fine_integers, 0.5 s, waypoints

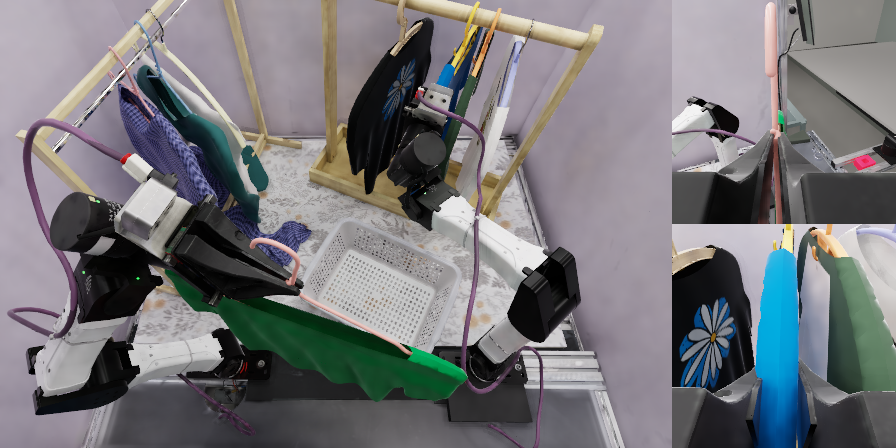R 426 -156 432, 89 -41 20, -41 -91 -3, 19. L -30 87 607, -32 -89 31, -94 34 -1, 5. Camera -177 31 961, 52 2 -85, 2 -100 -1
42599,-15597,43204,17622,-4141,21732,1852,-3001,8719,60728,7583,-10919,10582,463

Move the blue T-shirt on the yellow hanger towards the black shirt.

43299,-15052,42479,17754,-3546,21927,0,-3029,8739,60721,7570,-10930,10576,0
